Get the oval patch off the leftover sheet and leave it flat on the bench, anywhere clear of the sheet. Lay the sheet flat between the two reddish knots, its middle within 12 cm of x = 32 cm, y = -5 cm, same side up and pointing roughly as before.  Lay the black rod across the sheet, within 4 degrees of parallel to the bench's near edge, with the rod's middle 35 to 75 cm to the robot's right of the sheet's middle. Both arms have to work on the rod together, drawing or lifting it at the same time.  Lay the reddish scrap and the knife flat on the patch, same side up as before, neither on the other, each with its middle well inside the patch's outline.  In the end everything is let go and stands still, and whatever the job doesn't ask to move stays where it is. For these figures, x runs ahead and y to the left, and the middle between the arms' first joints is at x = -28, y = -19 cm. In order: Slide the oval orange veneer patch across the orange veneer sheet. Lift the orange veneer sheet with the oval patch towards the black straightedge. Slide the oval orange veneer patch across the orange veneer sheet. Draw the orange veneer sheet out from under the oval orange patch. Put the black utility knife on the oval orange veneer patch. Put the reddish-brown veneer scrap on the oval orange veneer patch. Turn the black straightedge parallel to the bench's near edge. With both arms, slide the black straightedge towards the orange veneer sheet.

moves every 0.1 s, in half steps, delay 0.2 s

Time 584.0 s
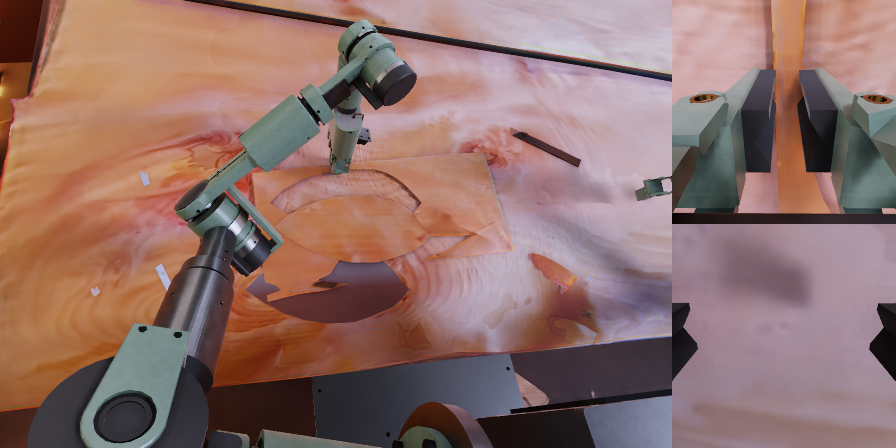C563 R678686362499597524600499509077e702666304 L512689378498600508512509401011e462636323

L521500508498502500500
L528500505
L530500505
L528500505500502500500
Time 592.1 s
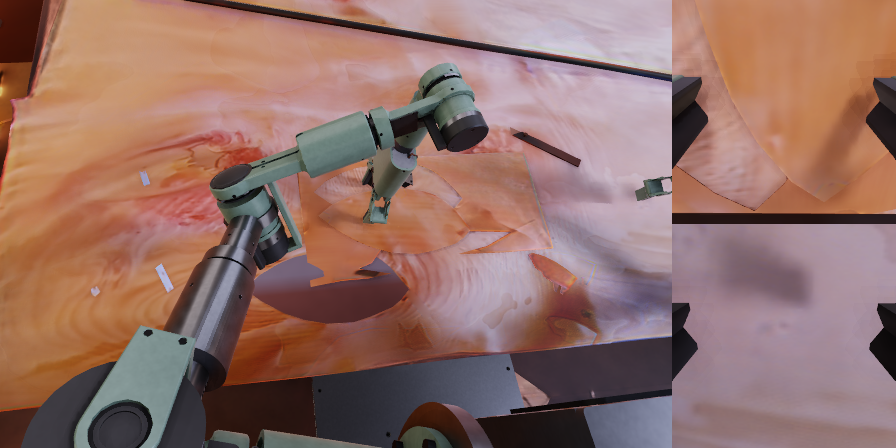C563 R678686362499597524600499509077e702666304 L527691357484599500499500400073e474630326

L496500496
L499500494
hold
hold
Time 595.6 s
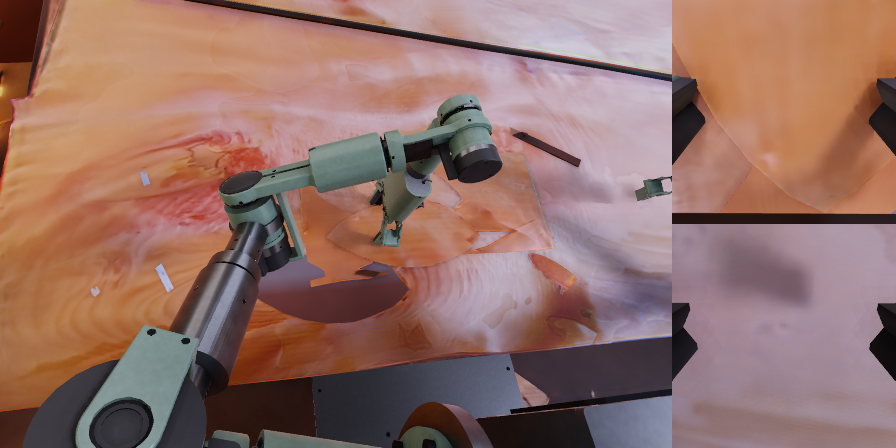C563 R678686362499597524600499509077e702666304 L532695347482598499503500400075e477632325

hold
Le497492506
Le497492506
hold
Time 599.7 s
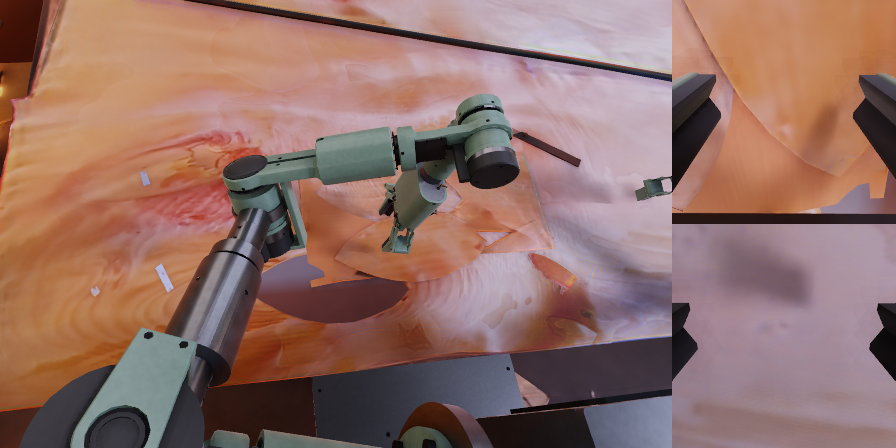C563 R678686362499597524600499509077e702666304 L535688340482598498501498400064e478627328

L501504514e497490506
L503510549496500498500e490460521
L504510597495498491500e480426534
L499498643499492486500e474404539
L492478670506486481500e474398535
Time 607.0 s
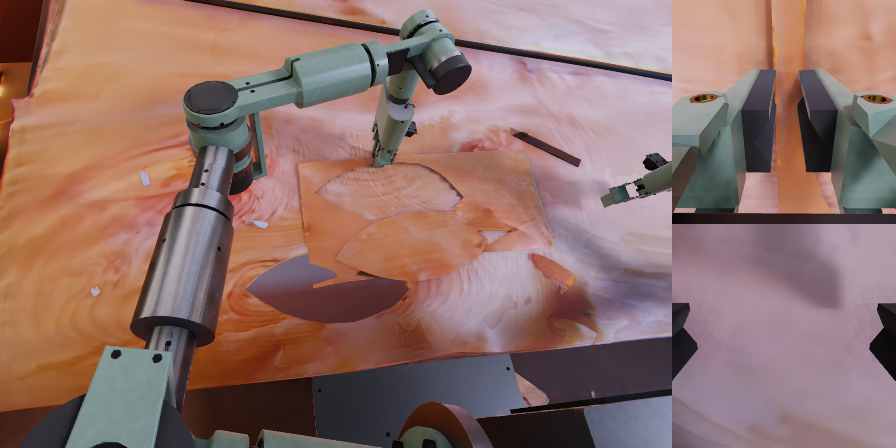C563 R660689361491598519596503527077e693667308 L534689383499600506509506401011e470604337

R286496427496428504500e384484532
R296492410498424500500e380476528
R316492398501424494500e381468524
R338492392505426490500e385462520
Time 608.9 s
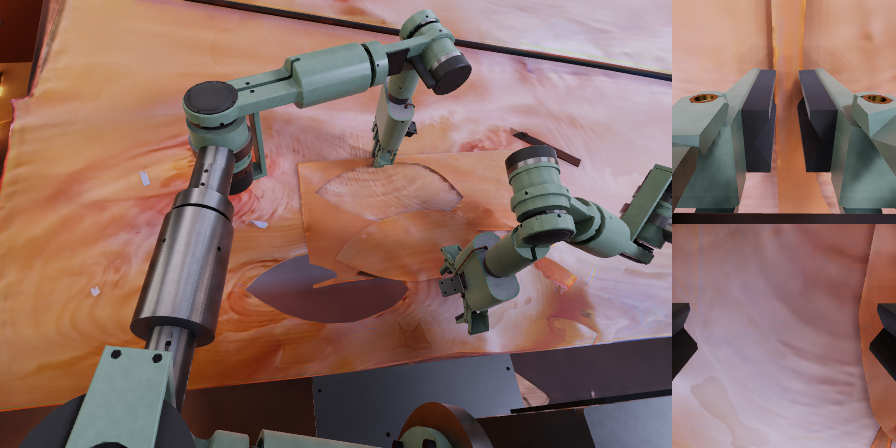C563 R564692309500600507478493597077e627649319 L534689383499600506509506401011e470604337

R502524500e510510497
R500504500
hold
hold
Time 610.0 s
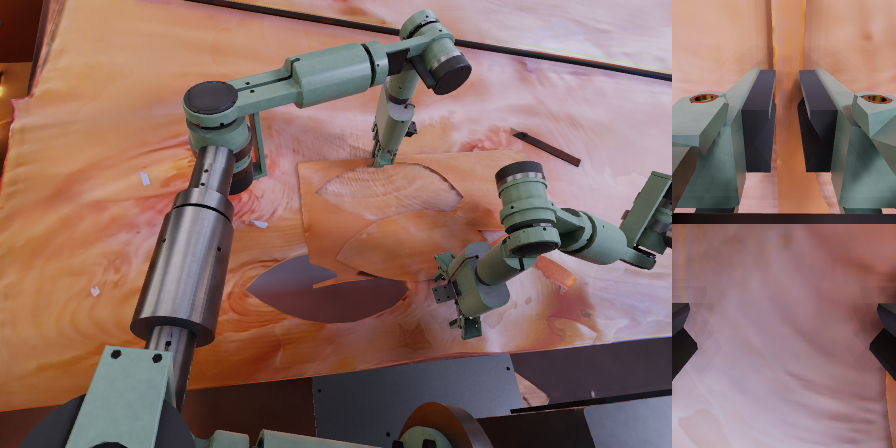C563 R564698308500600507477493597077e629651318 L534689383499600506509506401011e470604337

R500506500
hold
hold
hold
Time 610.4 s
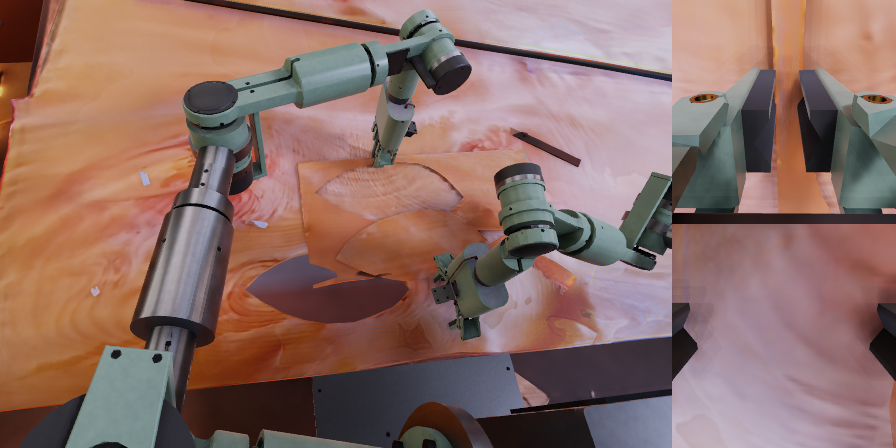C563 R564699308500600507477493597077e629651318 L534689383499600506509506401011e470604337

hold
hold
R500502500
R500504500
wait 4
R500498500
R500496500
L493500509
L486500519
L488500521
L488500521498500500500
R500502500 L486498521
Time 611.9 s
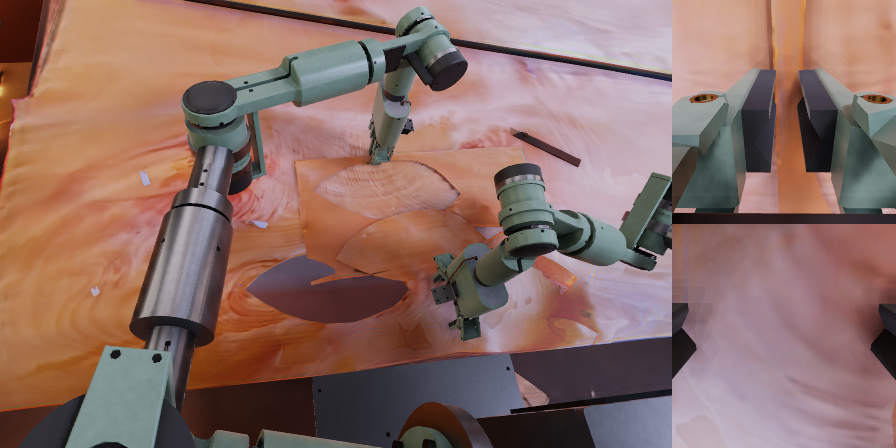C563 R564699308500600507477493597078e629652317 L533689385499600506509506401011e469604337

L486498523
L490500517
L488500517498500500500
L486500521
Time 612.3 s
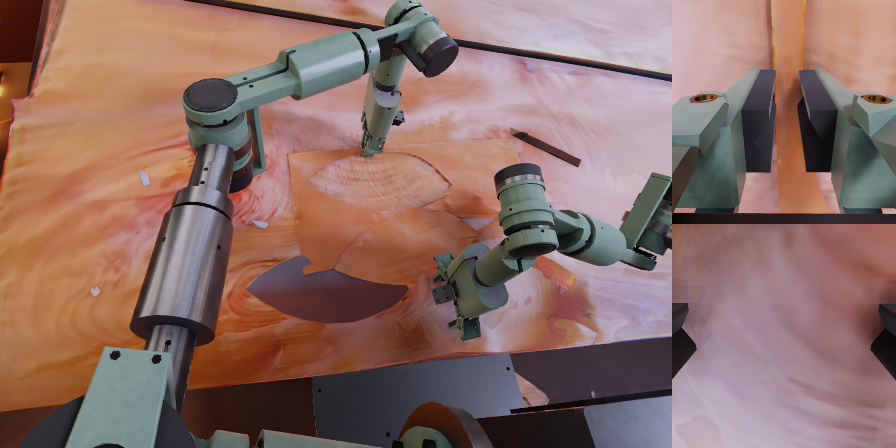C563 R564699308500600507477493597078e629652317 L529689390498600506510506401011e470603337

L486500523
L486500523
L484500522498500500500
L486500523
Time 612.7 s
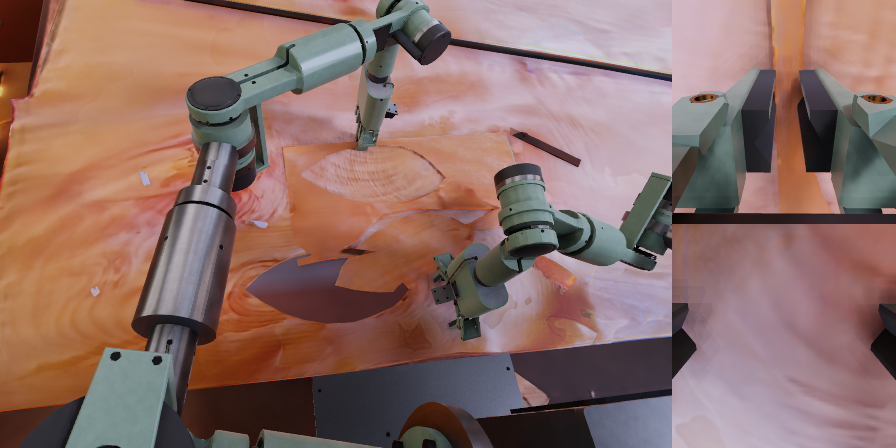C563 R564699308500600507476493597078e629652317 L526690395498600505509505401011e471602337

Re501506490 L488500523
Re499506490 L482500516498500500500
L478498514
L476498514
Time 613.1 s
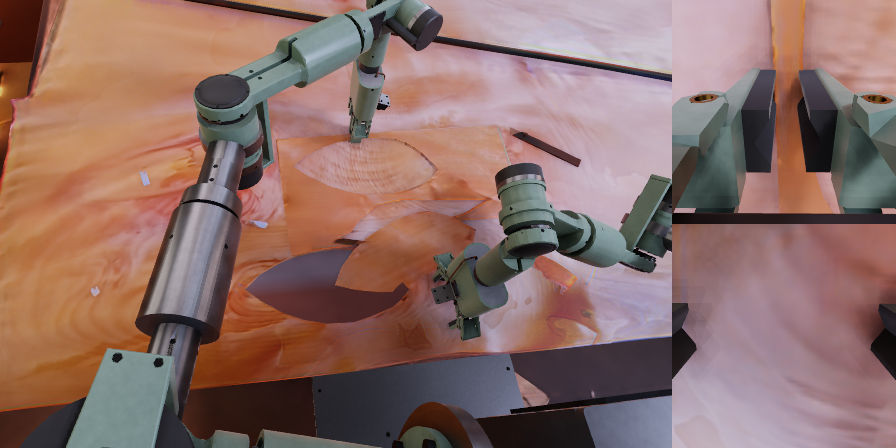C563 R564699308500600507476493597078e629652317 L523690399499600504509504401011e473602337

L476500514
L474500513498500500500
L477500512
L479500512
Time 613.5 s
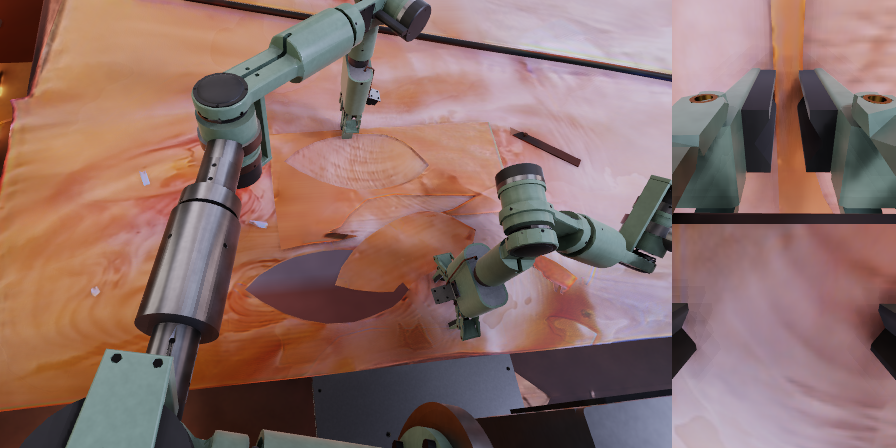C563 R564699308499600507477493597078e629652317 L517690402499600503509503400011e473601337

L485500508
L483500506498500500500
L475500505
L473500505
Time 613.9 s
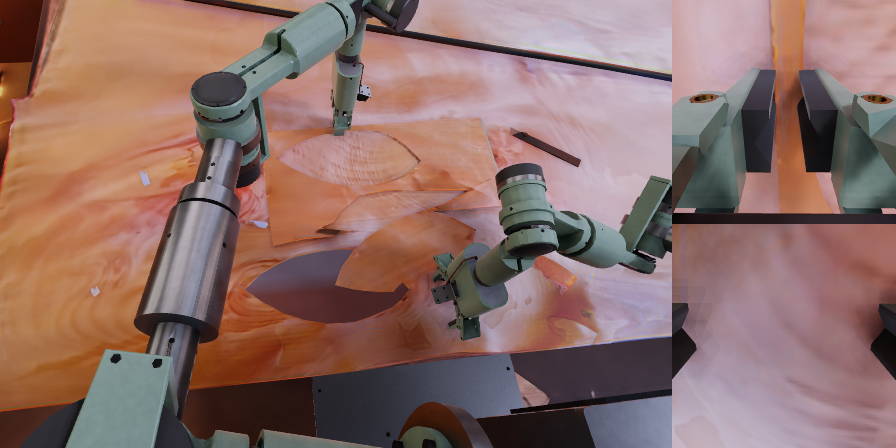C563 R564699308499600507477493597078e629652316 L513690404499600501509501400011e472601337

L471500505
L473500505
L471500505
L472502503498502500500
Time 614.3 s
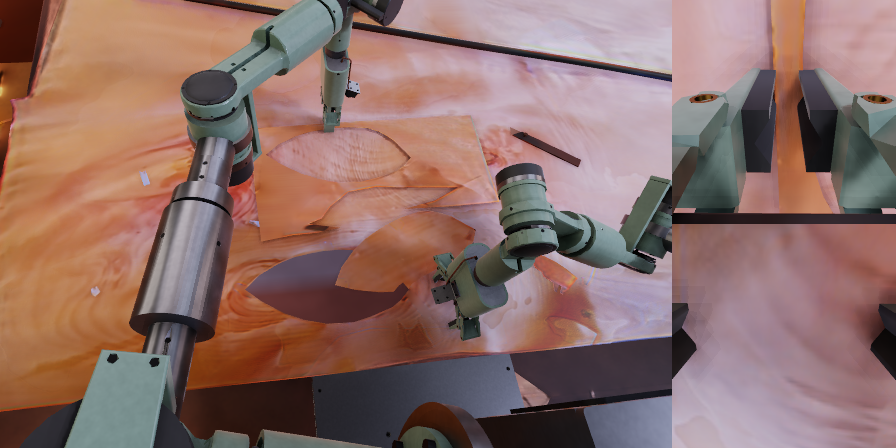C563 R564699308499600507477493597078e629652316 L507690406499600501509502400011e470600338

L480500502
L482500502
L475500505
L473500505
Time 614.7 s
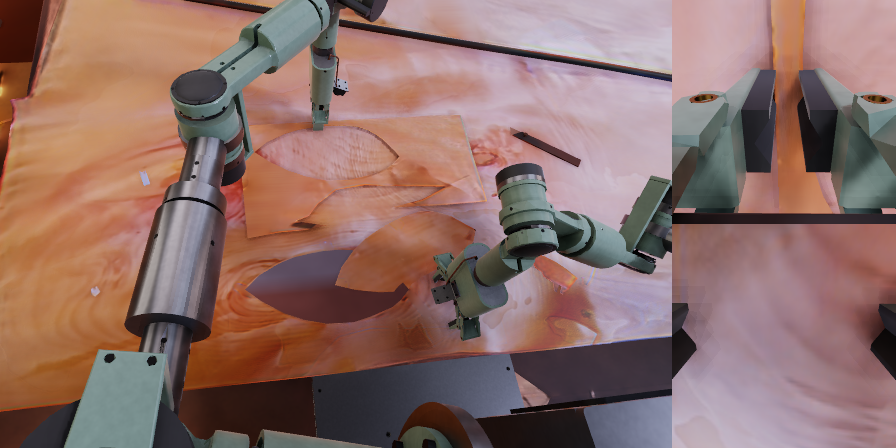C563 R564699308499600507477493597078e629652316 L502690407498600501508501400011e467600337

L476500503
L477500504
L479500504
L481500504498500500500
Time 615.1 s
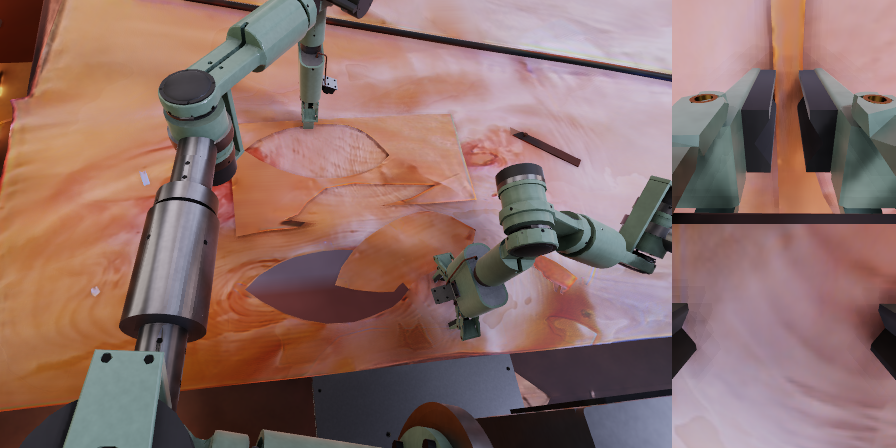C563 R564699308499600507477493597078e629652316 L496690408498600501508501400011e464600337

L484500502
L486500503
L490500501
L490500501
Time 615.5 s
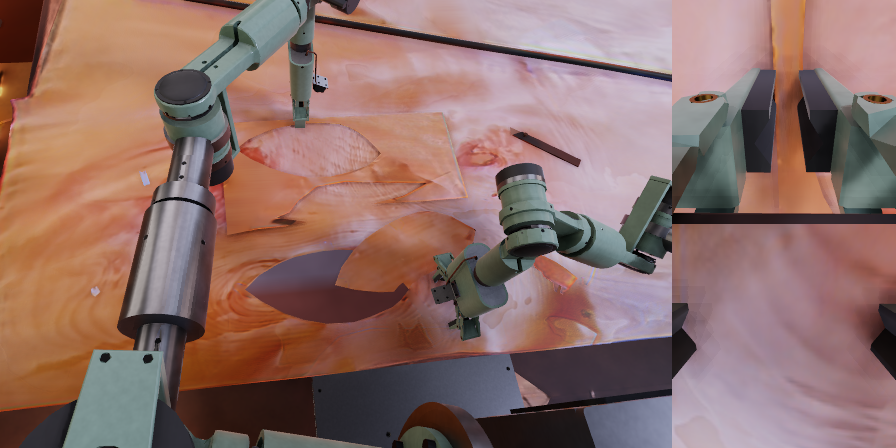C563 R564699308499600507477493597078e629652316 L492690408498600500509500400011e463600337

L490500503
L490500503
L490500501
L492500501
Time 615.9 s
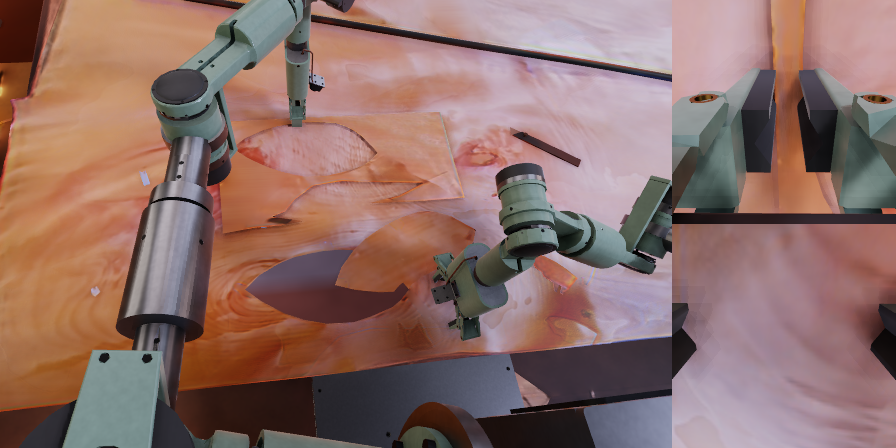C563 R564699308499600507477493597078e629652316 L490690409498600500508500400011e462600337

L494500501
L494500499
L494500499
L494500501
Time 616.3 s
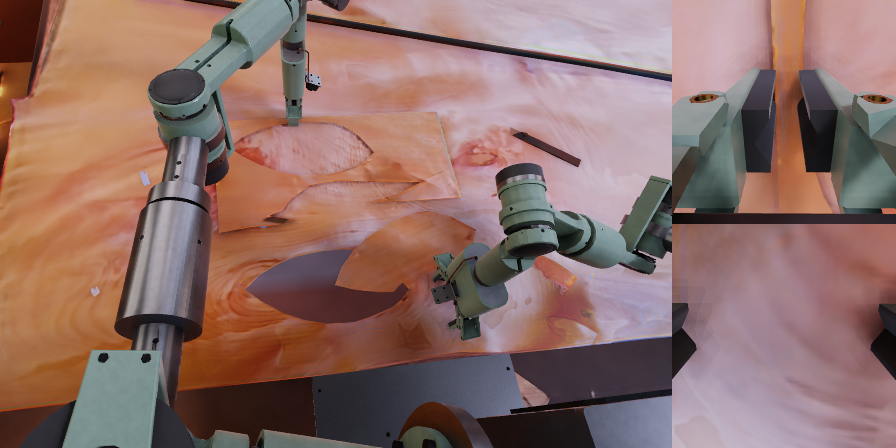C563 R564699308499600507477493597078e629652316 L488690409498600500508500400011e461600337

L496500502
L496500502
L496500500
L496500500
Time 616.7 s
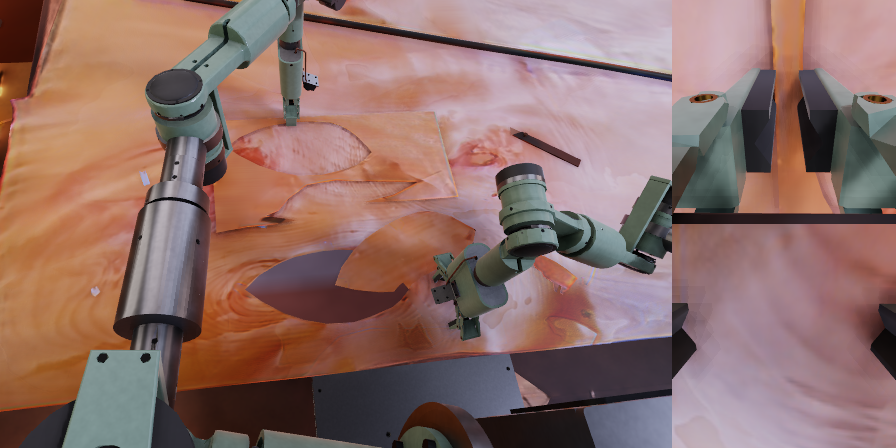C563 R564699308499600507477493597078e629652316 L487690409498600500508500400011e461600337

L496500502e508498501
L496500502e510498501
L496500500
L496500500e508498501
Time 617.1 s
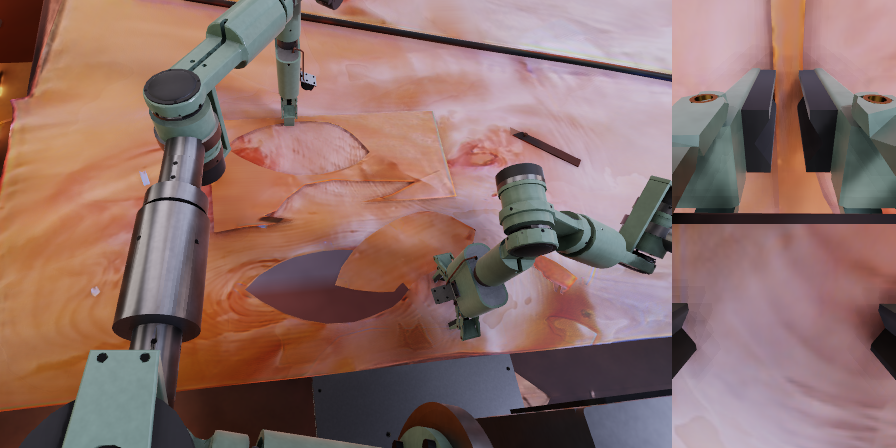C563 R564699308499600507477493597078e629652316 L486690409498600500508500400011e460600337

L494500501498500500500e510498501
L496500502e512498501
hold
hold
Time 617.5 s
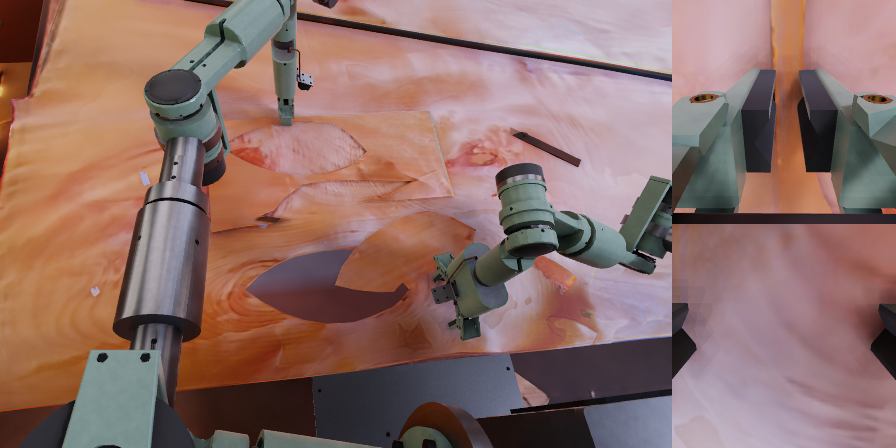C563 R564699308499600507477493597078e629652316 L484690409499600499509499400011e460600337

hold
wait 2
R500492500 L500500500500500500517
R500484500 L500500500500500500517
R500482500 L500500500500500500513
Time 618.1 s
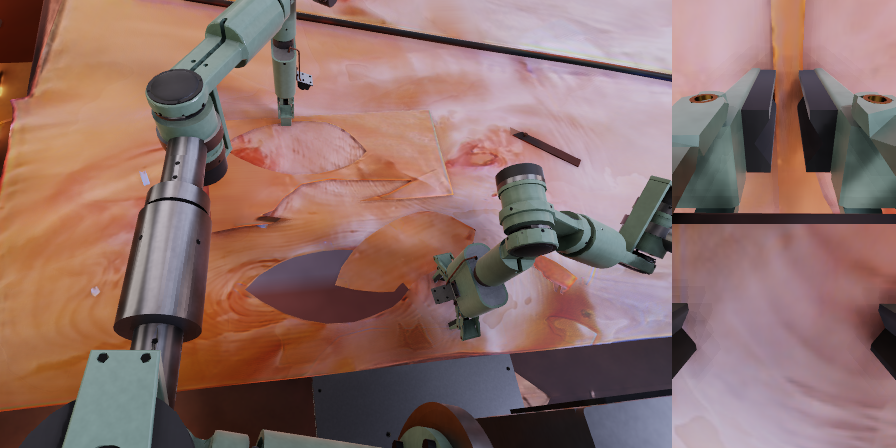C563 R564699308499600507477493597078e629652316 L484690409499600499509499400011e461600337

R500486500
R500488500 L500498500500500500508
R500486500 L500496500500500500508
R498486500 L498494500500500500506
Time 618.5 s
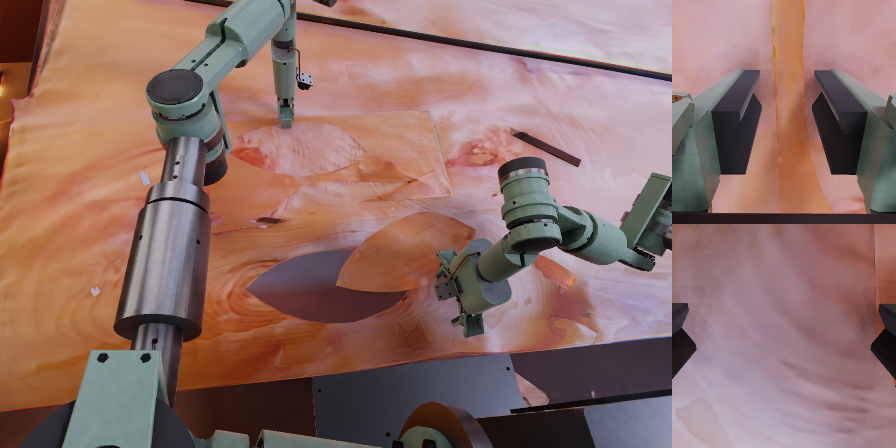C563 R565697309501600507477493597078e628651317 L484690409499600499509499400027e461600337

R498488500 L500494500
R500490500 L500496500
R500490500 L500496500
R500494500 L500494500500500500512
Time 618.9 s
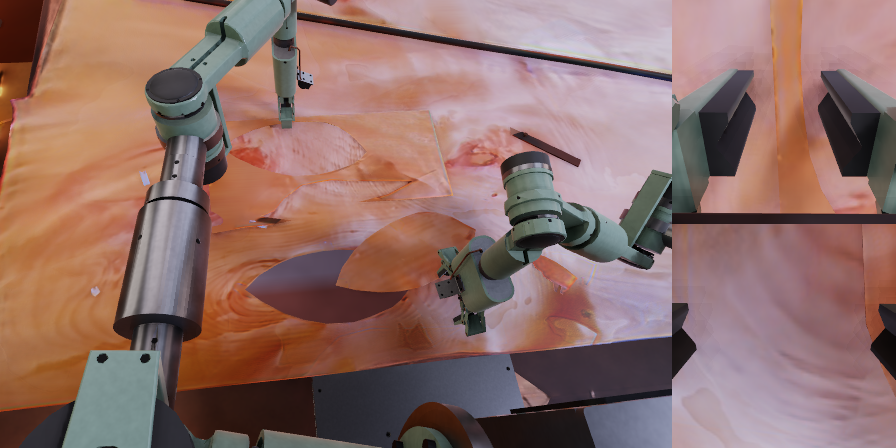C563 R565694309501600507477493597078e627650318 L485689409499600499508499400032e461600337

L500492500500500500512
L500492500500500500508
L498494500
L498494500
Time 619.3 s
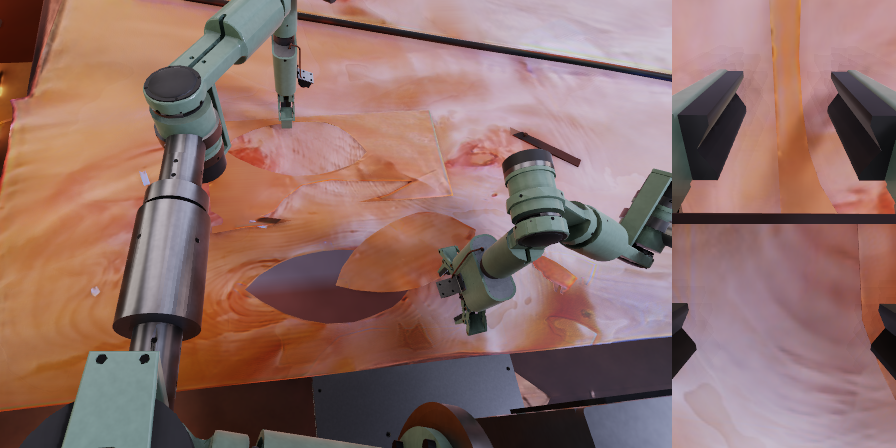C563 R565693309501600507477493597078e627650318 L485688409498600499508499400042e460599337

L500494500
L500496502
L500496500
L500494500
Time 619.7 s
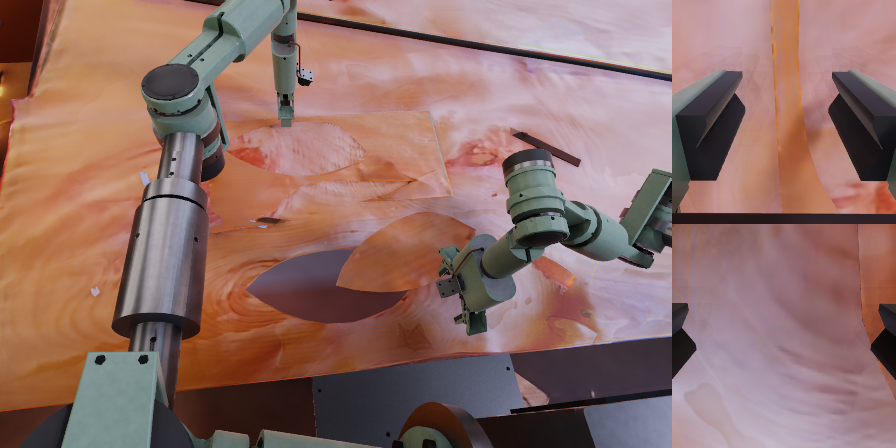C563 R565693309501600507477493597078e627650318 L485687409498600499508499400043e460599337

L500496500500500500507
L500496500500500500507
Re499506492 L500494500500500500506
Re499506492 L500494500
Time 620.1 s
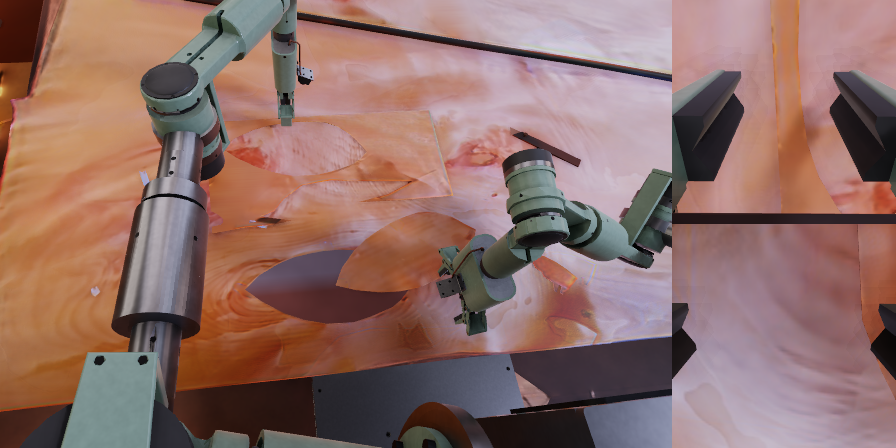C563 R565693309501600507477493597078e627650318 L485686409498600499508499400045e460598337

L500494500
L500496500
hold
hold
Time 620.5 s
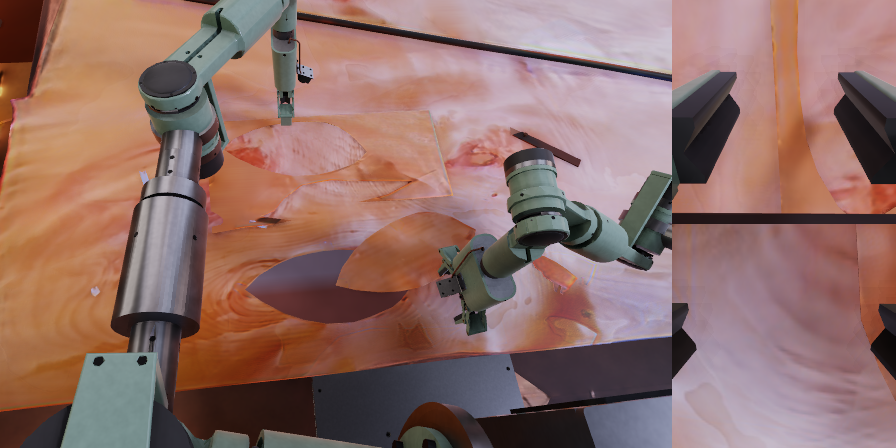C563 R565693309501600507477493597078e627650317 L485685409498600499508499400048e460598337

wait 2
R508500523500504500500e509500509
R529500586498518498500e533496532
R566496660496538498500e562490559
R608486715496554498500e592484578
R650476741496560498500e612474586
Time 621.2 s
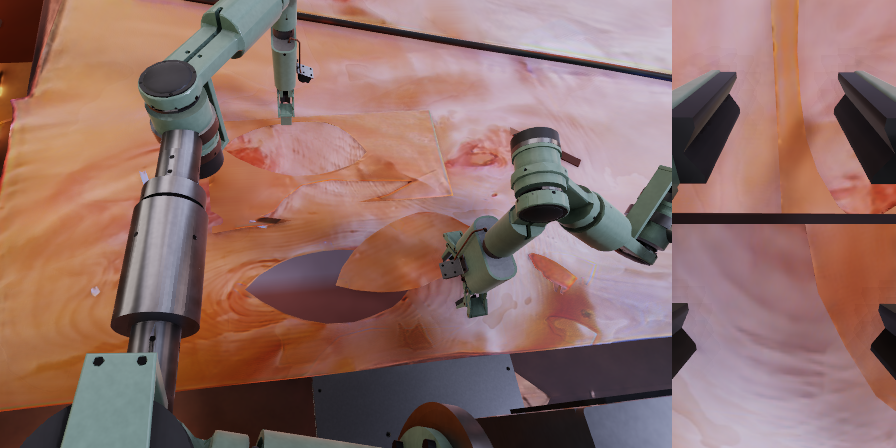C563 R569693321501600506486494599078e632649322 L485685409498600499508499400048e460597337

R682462738496562502500e626464582
R699452714498562504500e629460572
R693448673499554506500e617458555
R660452621499540506500e595464536
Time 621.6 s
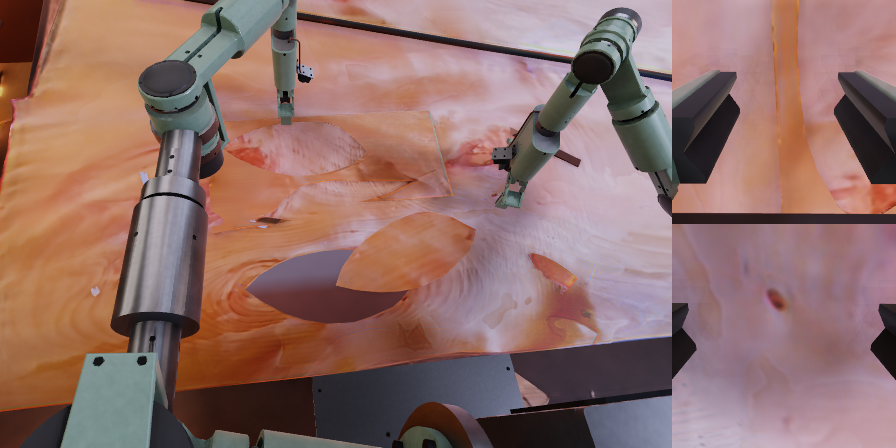C563 R602686370503600502530498595078e655644338 L485685409498600499508499400048e460597337

R600470567500524504500e556476520
R538490524500508502500e521492506
R508498505
hold
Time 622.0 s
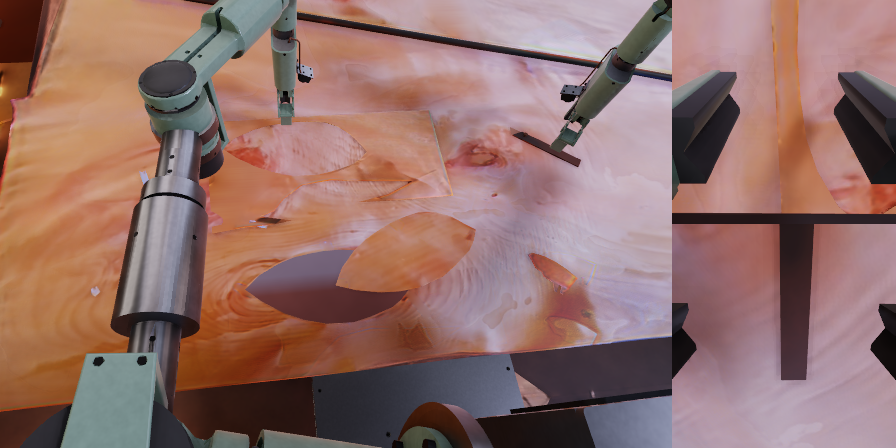C563 R631678393500600501553499585078e672637345 L485685409498600499508499400048e460597337

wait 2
R504528500e505514490
R512578501e519536474
R516588500498498498500e521540470
R510546497e510520485
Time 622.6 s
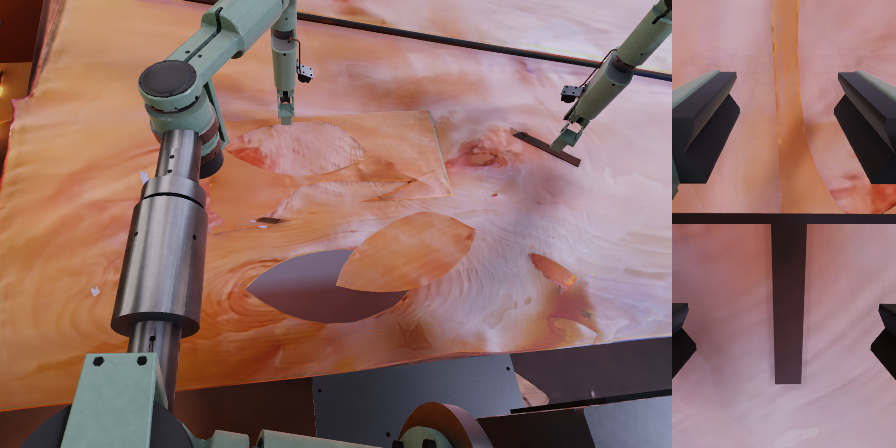C563 R631683394499600501553499585078e673639344 L485685409498600499508499400048e460597337

R502510498
hold
hold
hold
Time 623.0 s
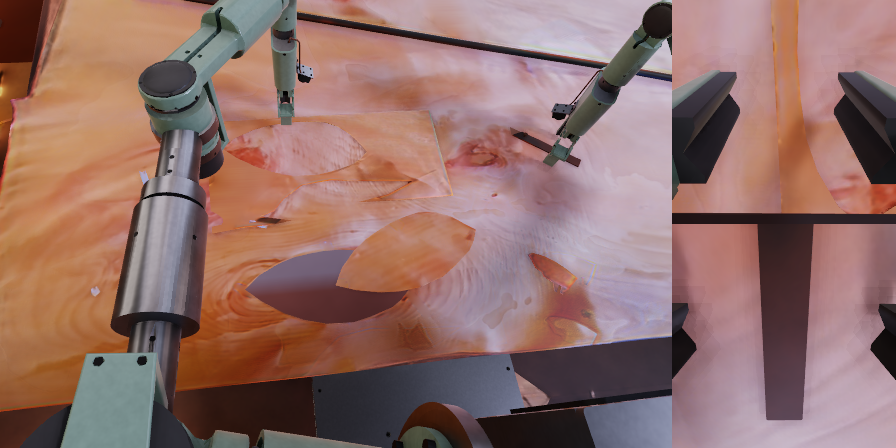C563 R634692393501600500552500585078e676643341 L485685409498600499508499400048e460597337

R500500500500500500460
R500500500500500500460
R500500500500500500460
R500500500500500500463
R502500500500500500481
R496502498500500500492
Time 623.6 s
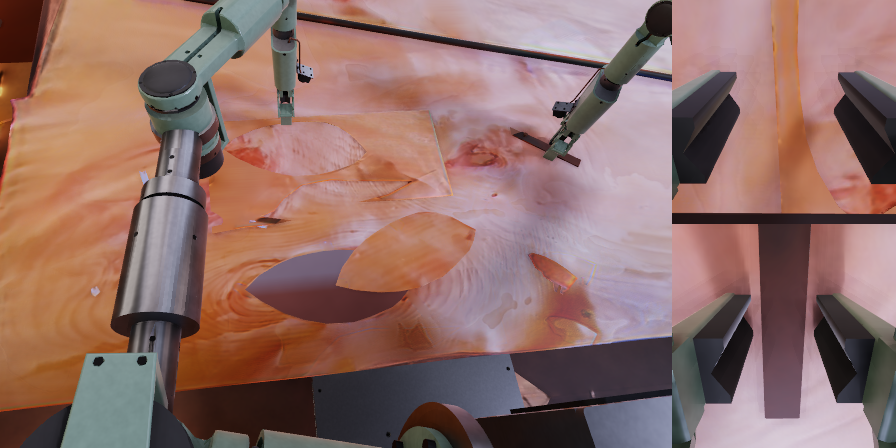C563 R633691394500600501552499586026e676643341 L485685409498600499508499400048e460597337

R498496498500500500492
R500500498500500500492
hold
hold
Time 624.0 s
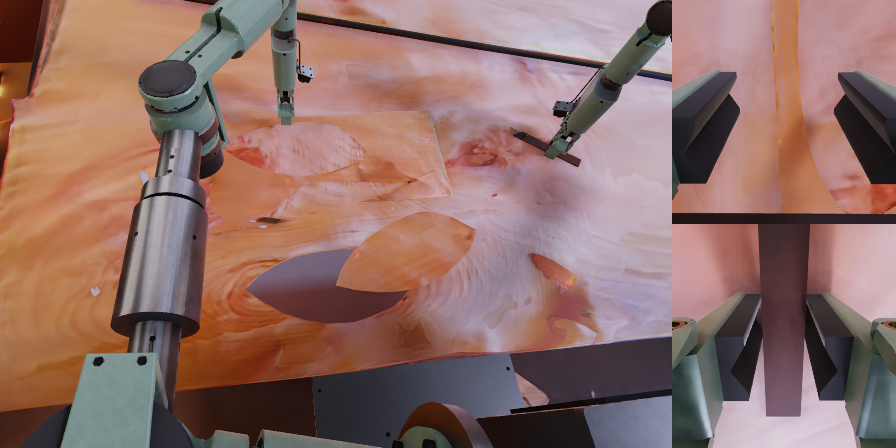C563 R633690394500600501552499586021e676643341 L485685409498600499508499400048e460597337

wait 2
R500488500
R500476500
R500472500
R500478500
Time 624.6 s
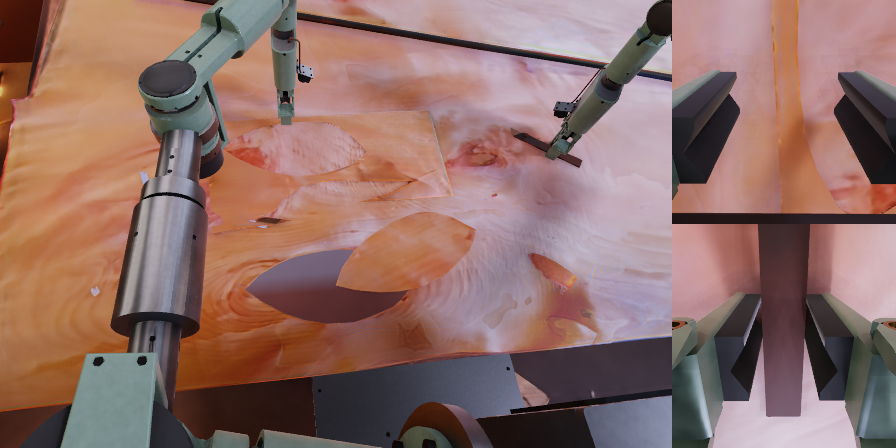C563 R633690393500600500552500586021e676643341 L485685409498600499508499400048e460597337

R500490502
hold
hold
hold
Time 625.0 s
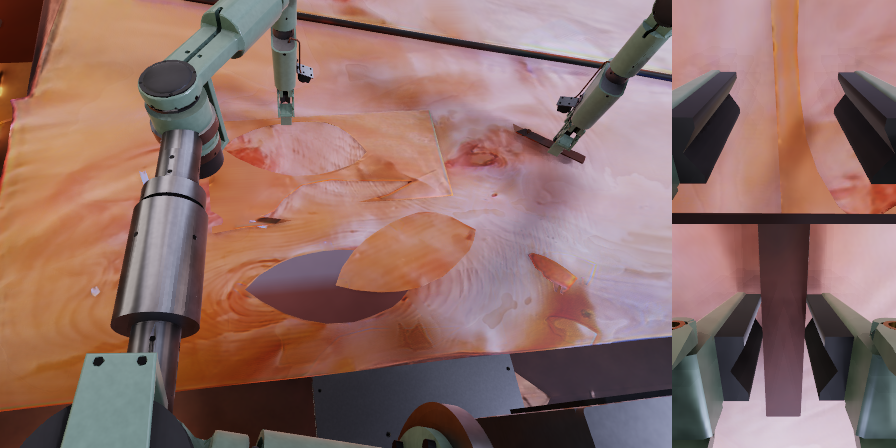C563 R633686393500600500552500586021e675641343 L485685409498600499508499400048e460597337

hold
R485502490e490502497
R445504466e467510492
R400504437502500498490e439516486
R365502407504498498490e418518477
R353496388506496501490e409520470
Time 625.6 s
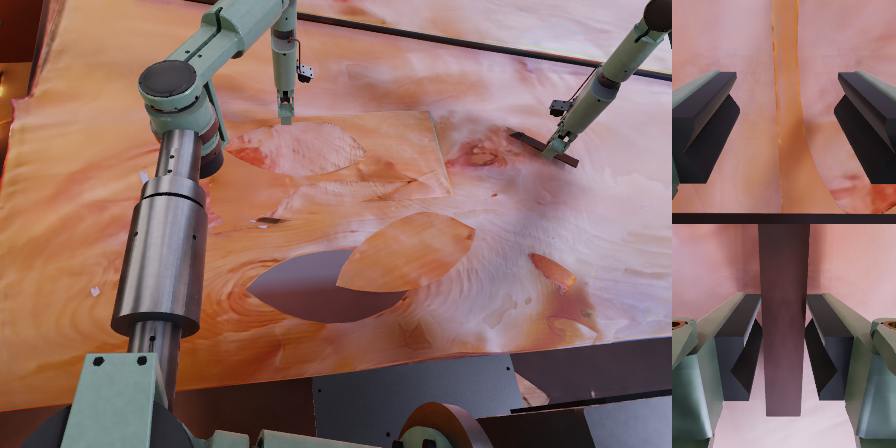C563 R625687388501600501553499585021e670642341 L485685409498600499508499400048e460597337

R358494376506496503490e409518464
R378492381506496503490e417514463
R408490402504496502490e433508469
R446492438e460504480
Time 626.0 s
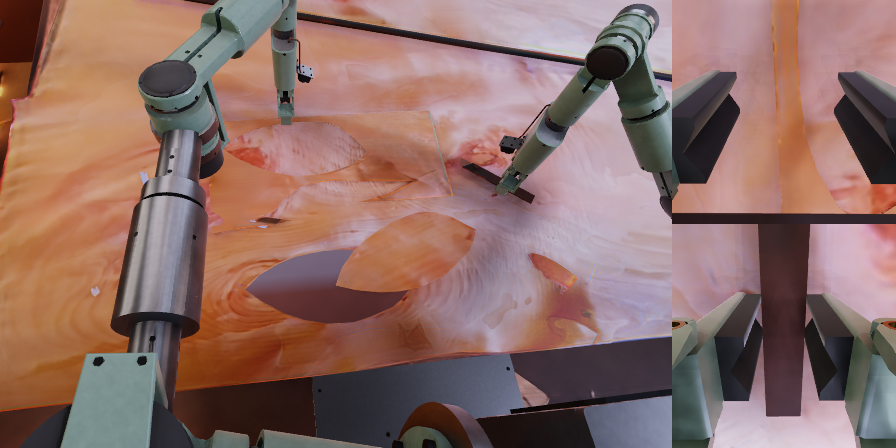C563 R596686364500600505553496585021e653646335 L485685409498600499508499400048e460597337

R480496476e487502493
R496500496
hold
hold
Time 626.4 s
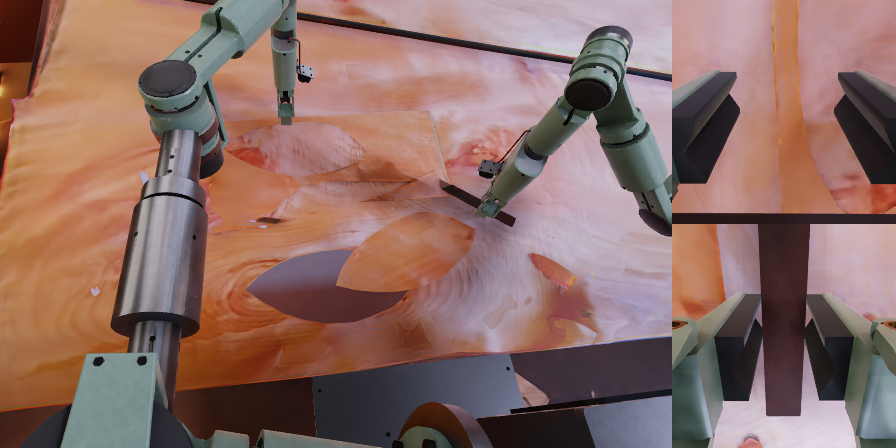C563 R585685353499600506551495586021e643647331 L485685409498600499508499400048e460597337

hold
R463512472502500500490e477504486
R400534419504500502490e436508457
R389534404504496502490e429508450
R445514450e463502474
R491502491
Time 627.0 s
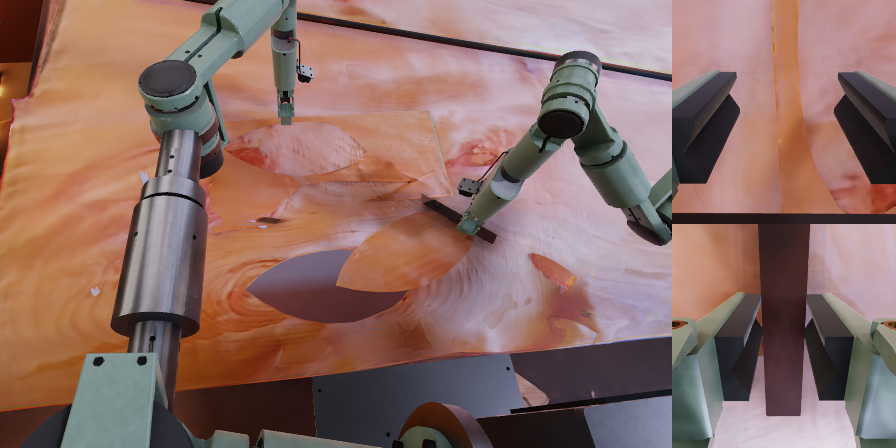C563 R573689343498600508552494585021e637648327 L485685409498600499508499400048e460597337

hold
hold
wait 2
R500500500500500500514
R500500500500500500514
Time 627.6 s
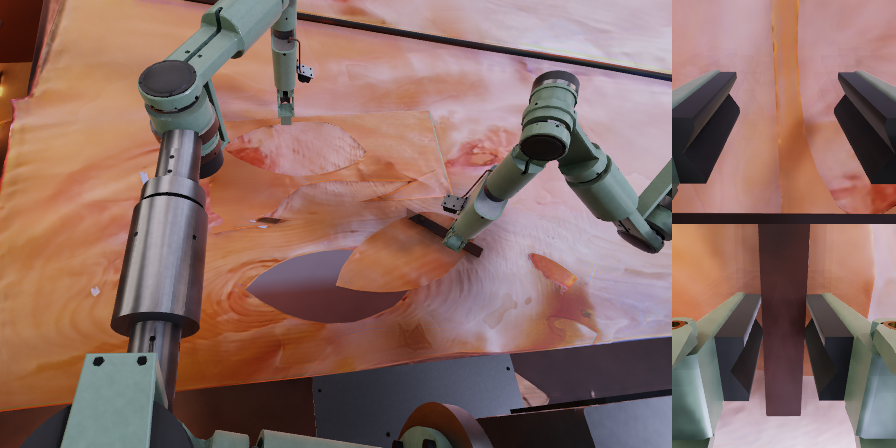C563 R568690339498600508550494586021e633648324 L485685409498600499508499400048e460597337

R500500500500500500512
hold
hold
hold
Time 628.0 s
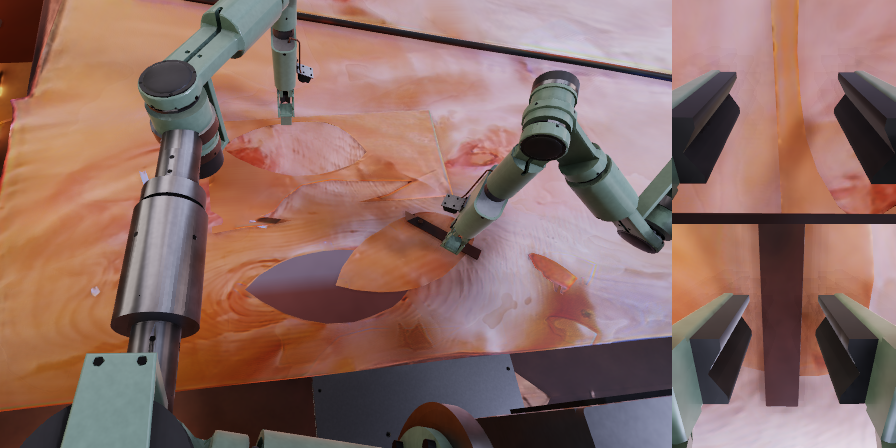C563 R568690339498600508550494586033e633648324 L485685409498600499508499400048e460597337

hold
R500492500500500500510
R500484500500500500510
R498482502502500500517
R498482502500500500512
R500488500500500500508
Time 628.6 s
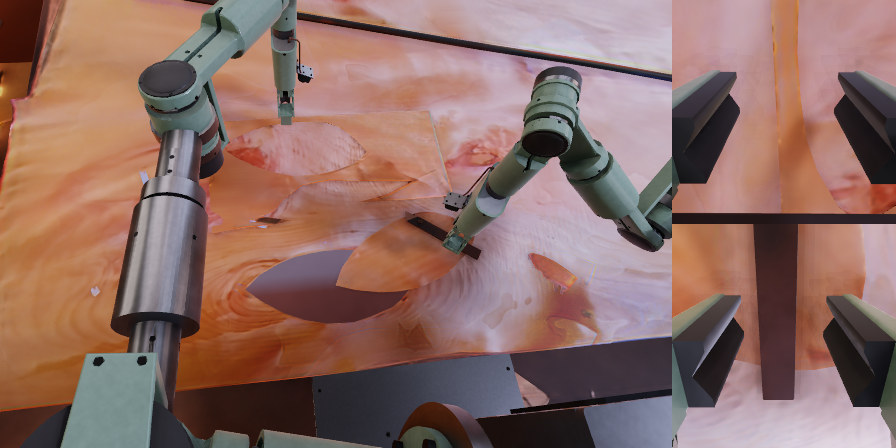C563 R569689339499600508551494586040e633647325 L485685409498600499508499400048e460597337

hold
hold
hold
hold
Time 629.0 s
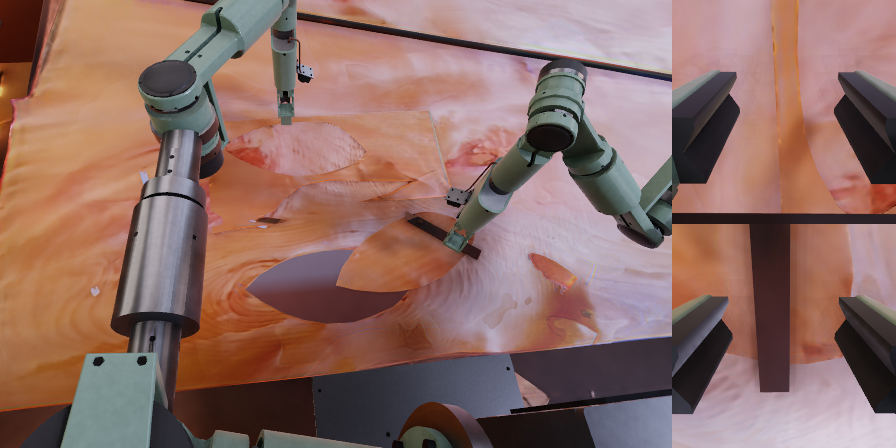C563 R569686340498600509551493586051e632646326 L485685409498600499508499400048e460597337

R509502495498502498500e504500502
R532506481495504493500e517500512
R566508469489504489500e536500524
R597508460486504482500e551498534
R621508456485506474500e558494538
R637502456483506470500e562492539
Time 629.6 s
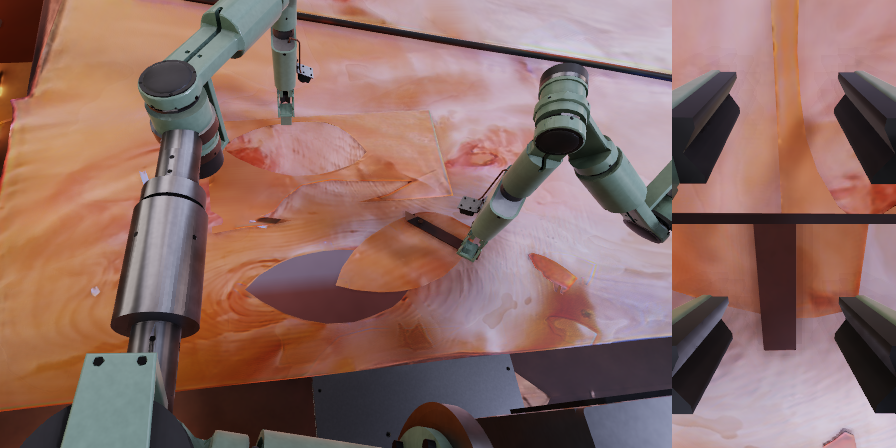C563 R576687335503600504553495585051e635646328 L485685409498600499508499400048e460597337

R641494463485506468500e563492535
R630490469489504471500e557492528
R605488479493502475500e546494521
R566492489495500485500e527496513
